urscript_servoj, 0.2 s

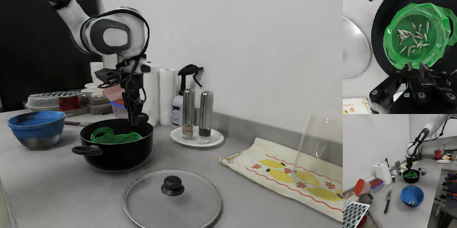R joints -5 32 2 -110 -1 143 10, 632 -19 137, 1 4 -100, 22 98 4, 24. Camera 239 -596 368, 68 68 -29, 71 -70 2
servoj([-0.0861, 0.5523, 0.0423, -1.9232, -0.0101, 2.5002, 0.1818])
rq_move(186)

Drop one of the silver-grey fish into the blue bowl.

servoj([-0.0341, 0.5311, 0.0127, -1.9239, -0.0552, 2.4705, 0.2618])
